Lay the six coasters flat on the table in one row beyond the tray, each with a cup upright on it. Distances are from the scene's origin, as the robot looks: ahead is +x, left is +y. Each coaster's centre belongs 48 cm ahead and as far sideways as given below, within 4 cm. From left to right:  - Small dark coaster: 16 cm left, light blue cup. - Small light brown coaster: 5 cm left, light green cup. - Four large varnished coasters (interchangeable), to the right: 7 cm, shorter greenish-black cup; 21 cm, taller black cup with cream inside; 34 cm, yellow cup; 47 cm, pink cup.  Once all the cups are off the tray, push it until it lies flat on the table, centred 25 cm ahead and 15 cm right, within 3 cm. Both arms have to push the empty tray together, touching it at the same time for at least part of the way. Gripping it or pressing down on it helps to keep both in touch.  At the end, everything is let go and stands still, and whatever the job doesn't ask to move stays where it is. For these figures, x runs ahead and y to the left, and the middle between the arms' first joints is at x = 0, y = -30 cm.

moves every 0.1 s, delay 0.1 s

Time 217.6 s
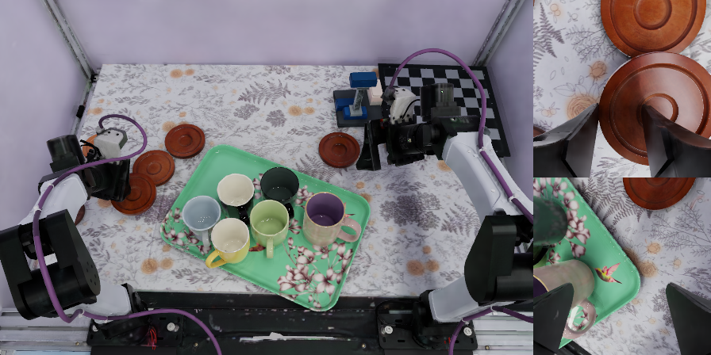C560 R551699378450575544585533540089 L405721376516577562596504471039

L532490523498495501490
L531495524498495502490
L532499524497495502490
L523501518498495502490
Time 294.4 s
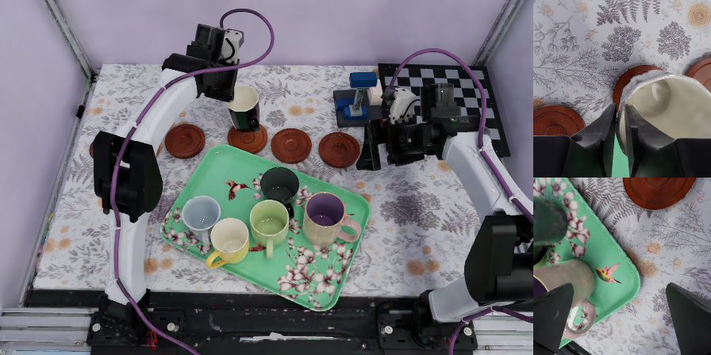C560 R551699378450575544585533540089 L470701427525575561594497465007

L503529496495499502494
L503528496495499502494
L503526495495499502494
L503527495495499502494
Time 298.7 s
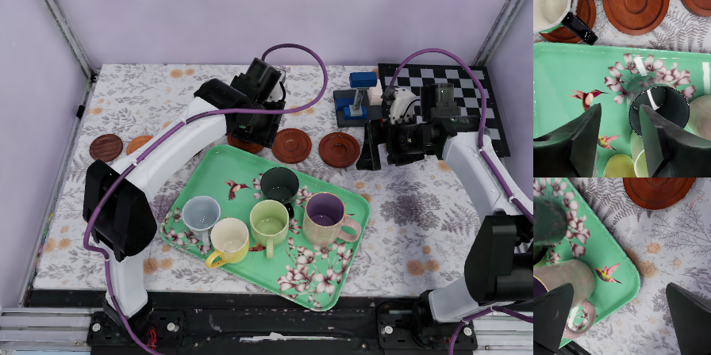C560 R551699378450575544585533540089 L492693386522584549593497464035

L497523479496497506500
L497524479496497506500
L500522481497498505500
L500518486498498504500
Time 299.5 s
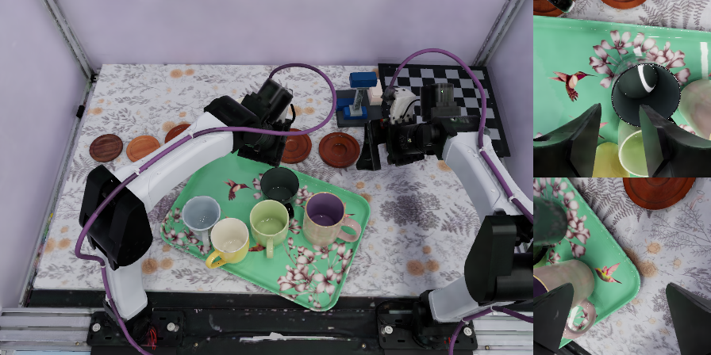C560 R551699378450575544585533540089 L494698378520587546594497465035

L495523496499499504500
L496519497499499504500
L496516497499499504500
L496514498500499504500
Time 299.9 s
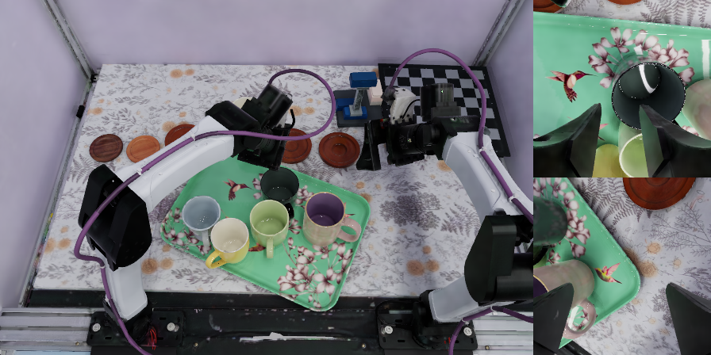C560 R551699378450575544585533540089 L494701377519587545594497465035

L495514498499499504500
L495514497499499504500
L495514497499499504500
L495513497499499504500
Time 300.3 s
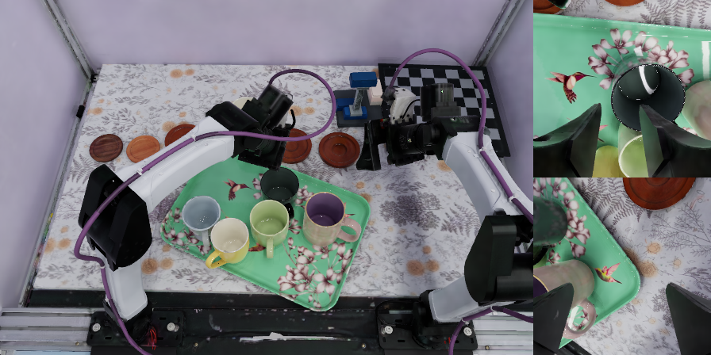C560 R551699378450575544585533540089 L493701377519587546594498465035

L497508498
L499504500
L499503501
L500503501
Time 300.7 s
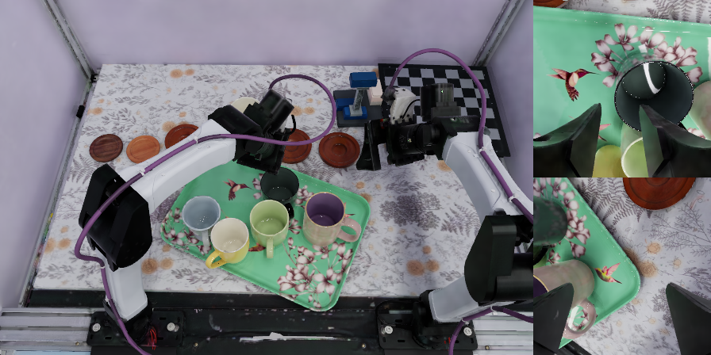C560 R551699378450575544585533540089 L493703377516587546594500466035

L500503500
L500503500
L500503500
L500503500
L500503500
L500503500
L500502500
L500502500
L500510501500500499500
L500519503501501498500
L499525501
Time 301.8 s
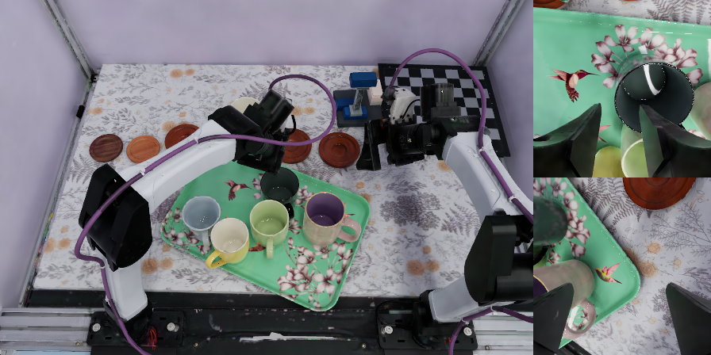C560 R551699378450575544585533540089 L492706377516587546594500466035

L500522501501501499500
L503513503502501498500
L504508504502501498500
L502507503
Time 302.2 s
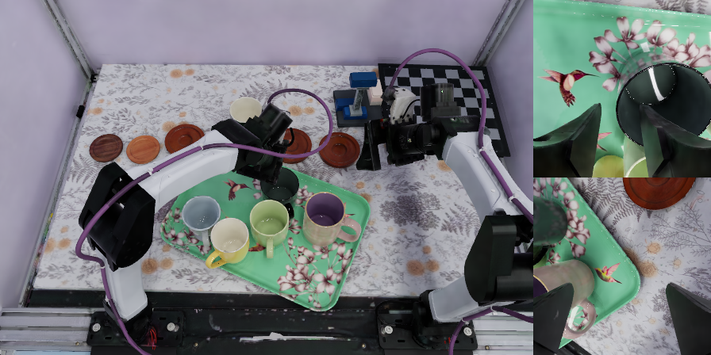C560 R551699378450575544585533540089 L492713376516588545594501466035

L501507501
L500508501
L500509500
L500509500
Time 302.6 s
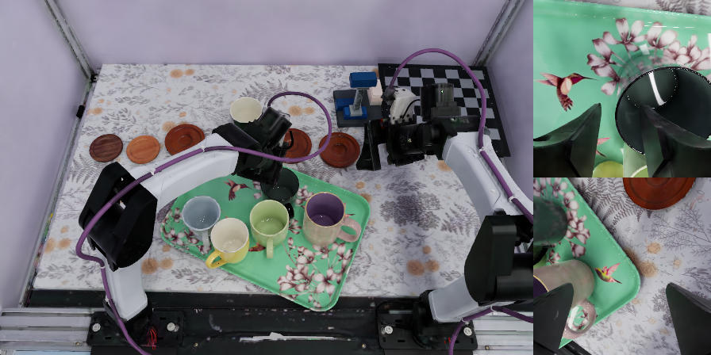C560 R551699378450575544585533540089 L492715376516588546594500466035

L501508501
L501505501
L501502502
L501502501
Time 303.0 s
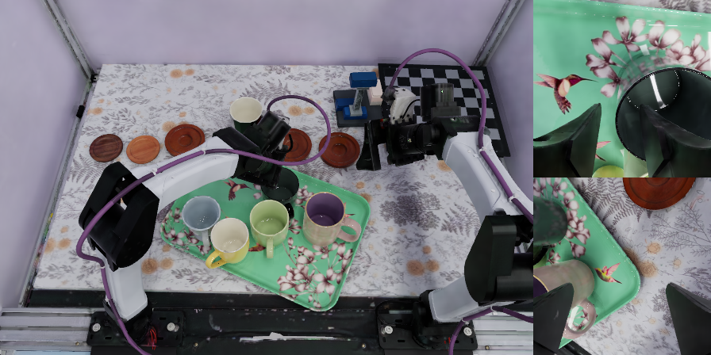C560 R551699378450575544585533540089 L491717376516587546594500466035

hold
hold
L500501500499501500465
L500501500499501500465
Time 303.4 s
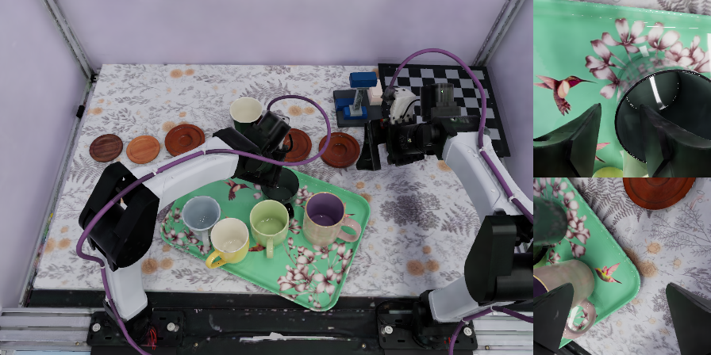C560 R551699378450575544585533540089 L492717376517587546594500466029

L500501500499501500477
L500501499499501500494
L500501499499501500494
L500501499499501500494
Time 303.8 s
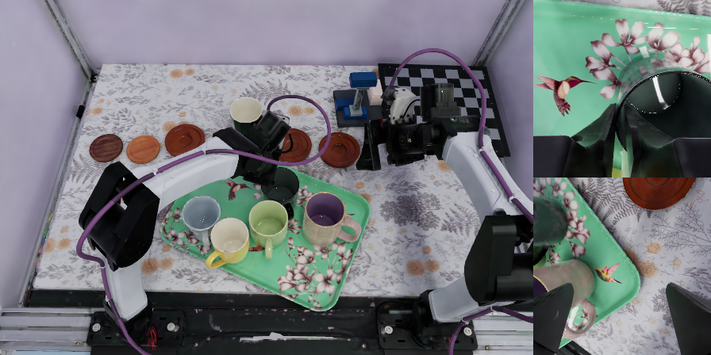C560 R551699378450575544585533540089 L492717376517587546594500466007

L503493504
L506485508500499500494
L508479512
L509474515
L509473514
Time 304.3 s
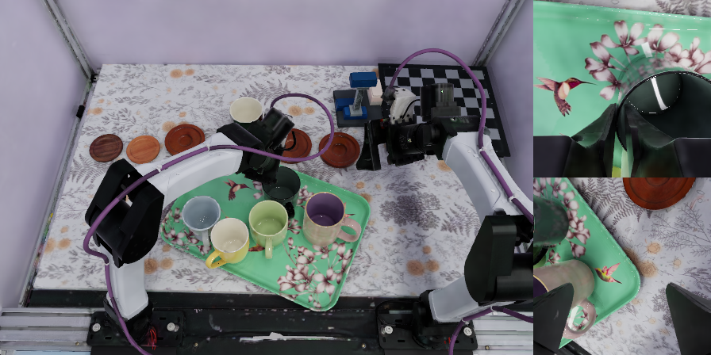C560 R551699378450575544585533540089 L493717377515589544594502465007

L507472513503499497494
L505475511503499496494
L505478509503499496494
L505480508504499496494
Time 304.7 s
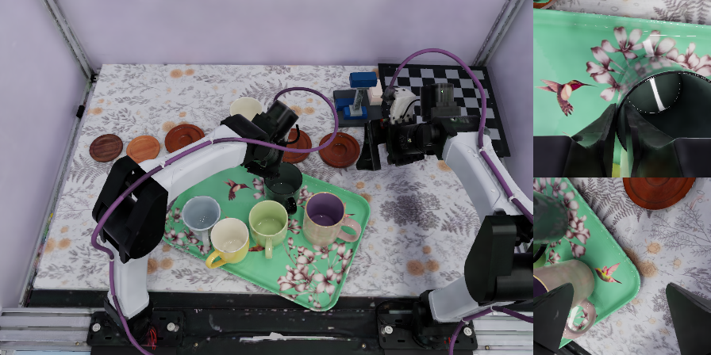C560 R551699378450575544585533540089 L493715379513589543594502466007

L506481508504499496494
L507480508504499496494
L507480509505499495494
L507481508505499495494
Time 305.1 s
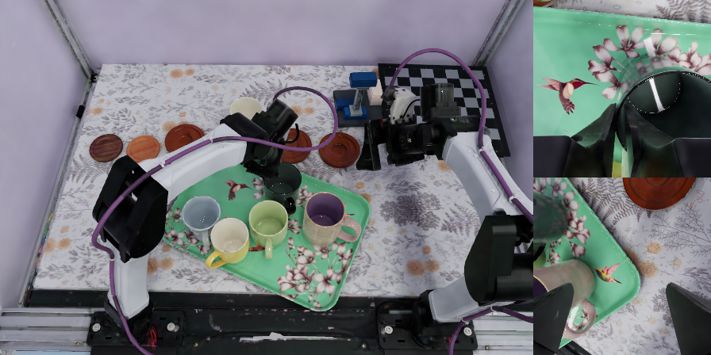C560 R551699378450575544585533540089 L493714379513589543594503466007

L505487506504499496494
L503489504503500497494
L503489504503500497494
L503490504503500497494
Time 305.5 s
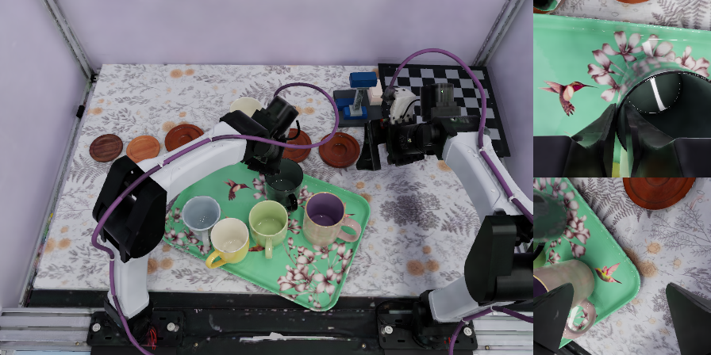C560 R551699378450575544585533540089 L494712380514589544594502466007

L502491503502500498494
L501493502
L501493501
L500495500
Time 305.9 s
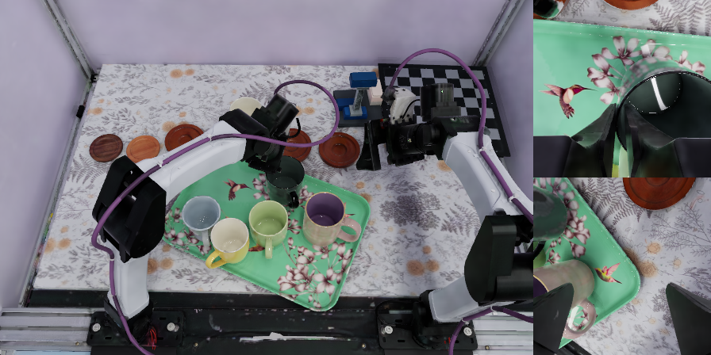C560 R551699378450575544585533540089 L494711381515588545594501466007

L500497500
hold
hold
hold
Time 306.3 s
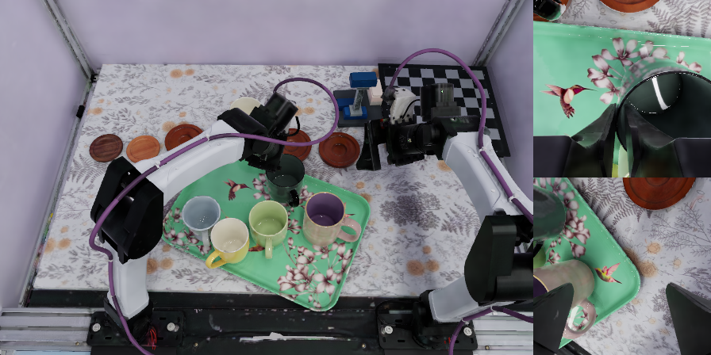C560 R551699378450575544585533540089 L495710381516587546594500466007

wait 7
L495494503499501501494
L490486507498502502494
L478482513499502501494
L468484517499501501494
L463492514498500502494
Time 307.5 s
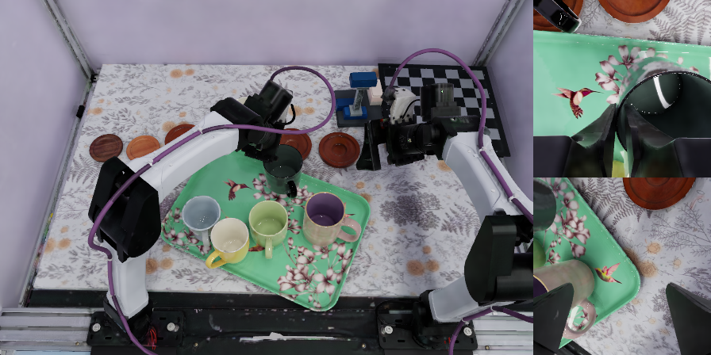C560 R551699378450575544585533540089 L492704385518586547594499466007

L459495509
L460494507499501501494
L459493505500501500494
L470499500
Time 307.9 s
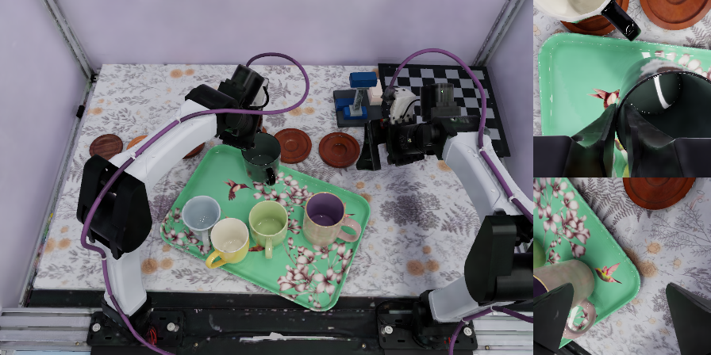C560 R551699378450575544585533540089 L479701391516587547595500469007

L469506499497501501494
L469511500496501501494
L462514502495501501494
L468513500496501501494
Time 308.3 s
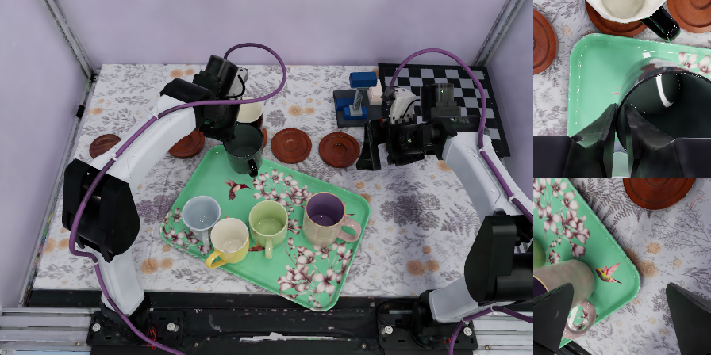C560 R551699378450575544585533540089 L469699394515586548595500470007

L467509502497500501494
L470508503497501500494
L466508506497501500494
L474509504497501500494
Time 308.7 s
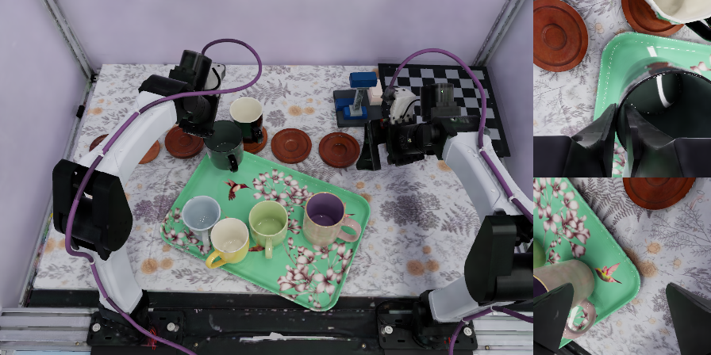C560 R551699378450575544585533540089 L456699398513587548596500473007

L472508507497500500494
L474508510497500500494
L470507515497500499494
L477508513497500499494
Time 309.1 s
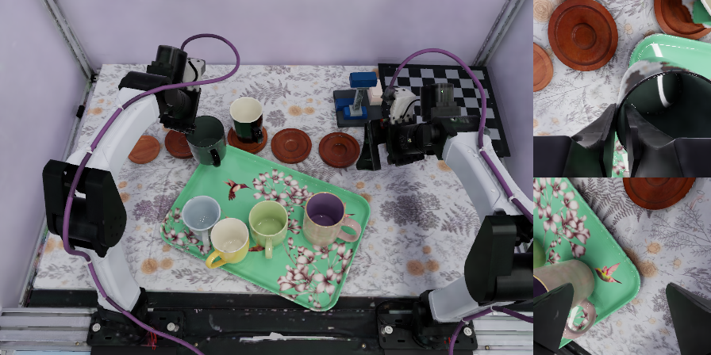C560 R551699378450575544585533540089 L447698401511586549597501476007

L475514517496499500494
L477520517494500500494
L474521523494500499494
L480520517494500499494
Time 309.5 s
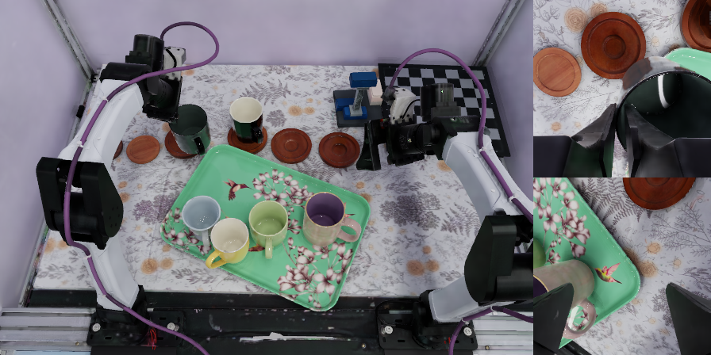C560 R551699378450575544585533540089 L437696407509585551598502480007

L479524518495500499494
L482528518495500499494
L483530522496501498494
L488529517495501498494
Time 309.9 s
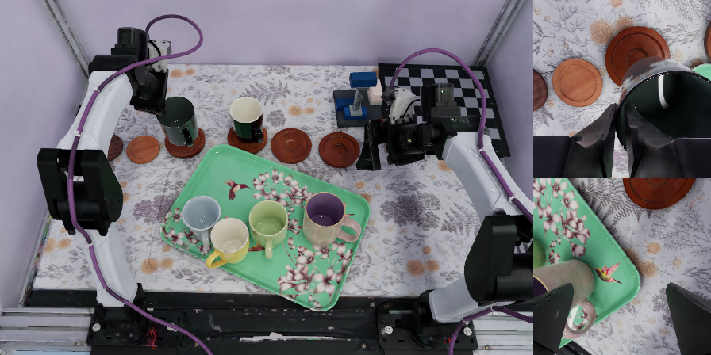C560 R551699378450575544585533540089 L428698414507585552598502483007

L493532513496501498494
L501532510497502498494
L506532510498502498494
L506535510497502498494
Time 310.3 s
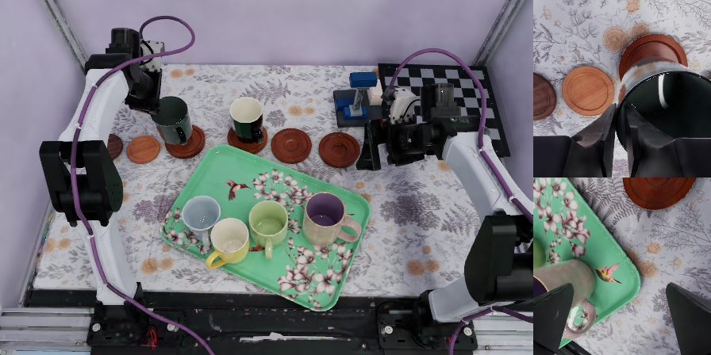C560 R551699378450575544585533540089 L424702418507586551599502484007

L506535507496502498494
L507536503495502498494
L507535501495502498494
L508534500495502498494
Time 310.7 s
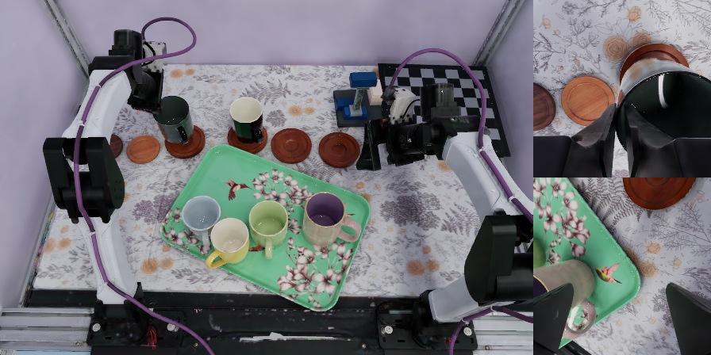C560 R551699378450575544585533540089 L424705420507585552599502484007

L508536499495502498494
L509539497494502498494
L509538496493502498494
L509535496494502498494
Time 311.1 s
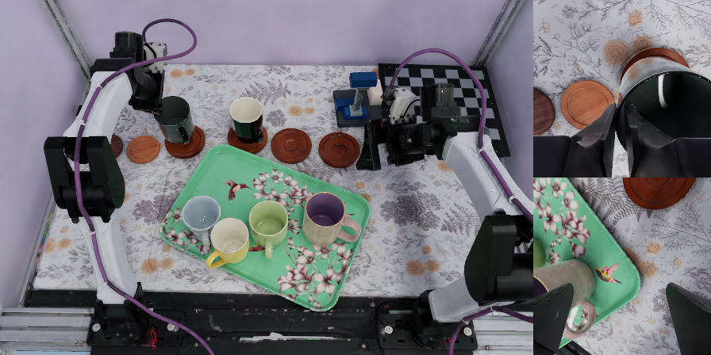C560 R551699378450575544585533540089 L424707421507585552599502484007

L509531497494502498494
L509529496494502498494
L509528496494502498494
L508528496494502498494
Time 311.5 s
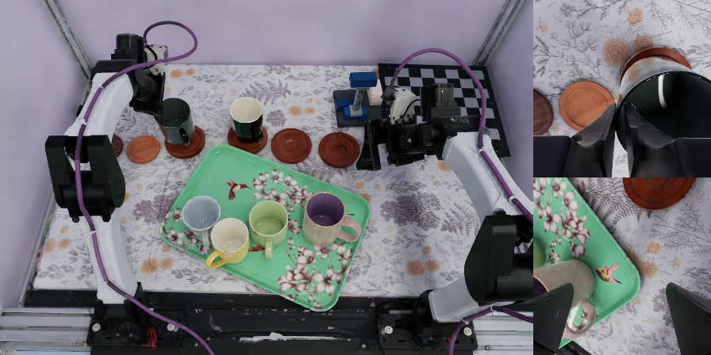C560 R551699378450575544585533540089 L424708421507585552599502484007

L507526496495502498494
L505519495496501499494
L504507497
L503498501
